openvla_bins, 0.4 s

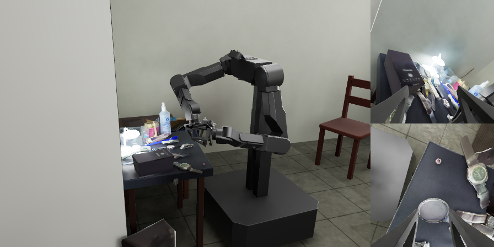R 63 86 1852, 12 99 3, -79 12 -60, 43. L 51 47 1670, -96 -6 26, 20 -82 53, 69. Camera 832, 0 -94 -34

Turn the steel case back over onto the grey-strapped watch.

119 79 112 75 134 111 102 133 98 165 199 161 185 177
